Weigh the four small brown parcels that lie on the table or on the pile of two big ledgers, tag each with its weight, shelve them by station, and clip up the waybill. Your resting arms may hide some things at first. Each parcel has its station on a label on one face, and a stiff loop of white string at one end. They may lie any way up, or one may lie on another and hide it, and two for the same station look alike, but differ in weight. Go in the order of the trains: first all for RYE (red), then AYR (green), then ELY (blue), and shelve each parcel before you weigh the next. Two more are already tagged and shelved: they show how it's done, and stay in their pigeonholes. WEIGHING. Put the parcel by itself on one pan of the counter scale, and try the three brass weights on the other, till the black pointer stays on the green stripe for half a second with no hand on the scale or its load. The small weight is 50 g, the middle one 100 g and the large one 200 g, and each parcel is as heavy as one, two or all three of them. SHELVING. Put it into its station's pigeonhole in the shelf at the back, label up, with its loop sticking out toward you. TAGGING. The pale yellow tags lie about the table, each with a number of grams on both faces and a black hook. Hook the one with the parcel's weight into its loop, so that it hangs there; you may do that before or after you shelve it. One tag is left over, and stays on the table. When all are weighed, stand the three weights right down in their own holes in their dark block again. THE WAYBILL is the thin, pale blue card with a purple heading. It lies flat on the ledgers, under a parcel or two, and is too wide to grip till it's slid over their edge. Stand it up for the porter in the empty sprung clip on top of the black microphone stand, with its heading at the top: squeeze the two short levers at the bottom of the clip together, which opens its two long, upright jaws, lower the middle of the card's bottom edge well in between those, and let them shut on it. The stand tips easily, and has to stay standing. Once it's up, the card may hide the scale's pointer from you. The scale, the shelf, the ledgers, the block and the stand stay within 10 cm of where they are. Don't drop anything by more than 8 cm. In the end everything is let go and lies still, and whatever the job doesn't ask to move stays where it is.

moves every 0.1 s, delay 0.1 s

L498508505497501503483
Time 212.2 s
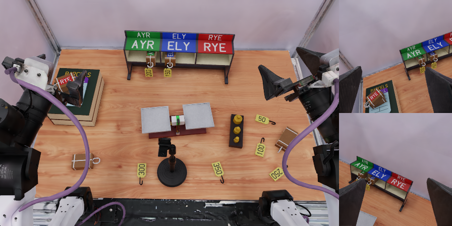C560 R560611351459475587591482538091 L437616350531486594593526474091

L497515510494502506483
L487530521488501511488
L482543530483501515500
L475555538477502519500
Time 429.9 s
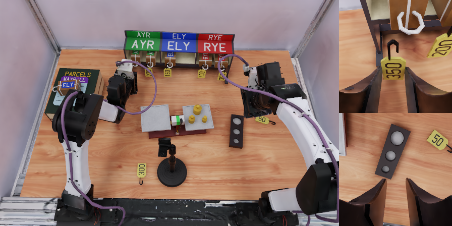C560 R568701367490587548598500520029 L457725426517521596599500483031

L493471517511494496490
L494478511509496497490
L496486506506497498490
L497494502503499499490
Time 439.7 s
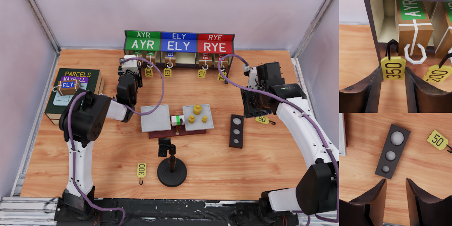C560 R568701367490587548598500520029 L459717429498511599600499502031

L503496499500501500490
L506495499
L508495498501502500490
L510494498501503499490
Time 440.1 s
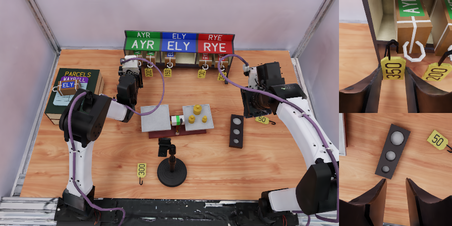C560 R568701367490587548598500520029 L460718429499512599600499501031

L509493498
L509493498
L508493498
L508493499
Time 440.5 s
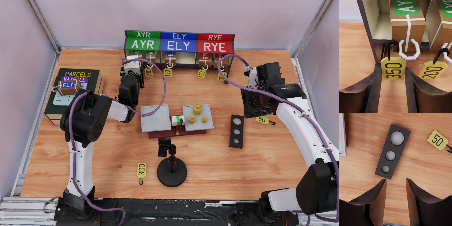C560 R568701367490587548598500520029 L461718428499512599600499501031

L506493499
L504493500
L505496500502502499490
L505498500503502499490
L504503499502502500490
L504508499
L504508499
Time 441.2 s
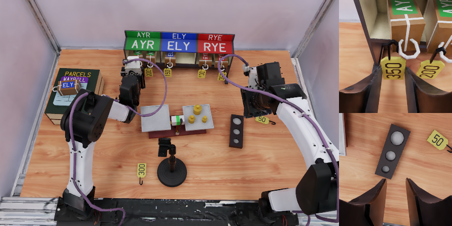C560 R568701367490587548598500520029 L462718428499511599600499501031

L504508498
L504505498
L503503498
L503503498
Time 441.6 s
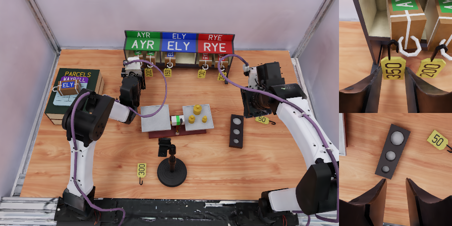C560 R568701367490587548598500520029 L462719428499511599600499501031

L503503498
L503503498
L503503498
L503503498
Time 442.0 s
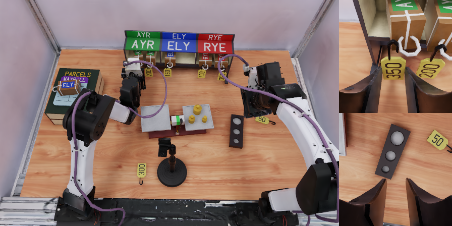C560 R568701367490587548598500520029 L462719428499510600600498501031

L502503499
L501503499
L500502500
L500502500
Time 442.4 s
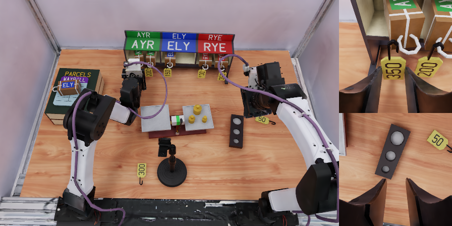C560 R568701367490587548598500520029 L463719428500509600600498500031

hold
L499502500
L499502500
hold
L499502500
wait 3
L496499500498494501490
L493498500497489501490
